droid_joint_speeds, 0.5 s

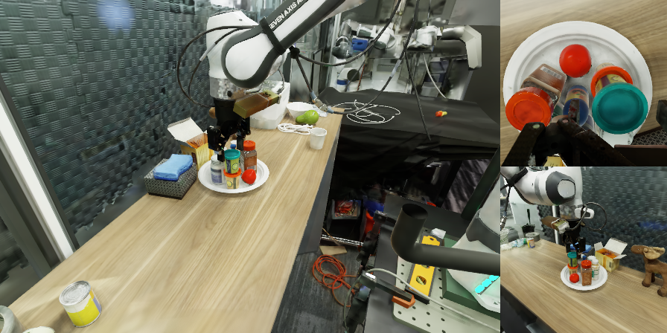R joints -6 22 11 -109 -6 131 15, 623 44 108, -1 -1 -100, 12 99 -1, 72. Camera 246 588 470, 43 -74 -52, -86 -50 0

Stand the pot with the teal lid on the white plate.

[-0.02, -0.31, 0.01, -0.12, 0.08, -0.18, -0.04, 0.11]
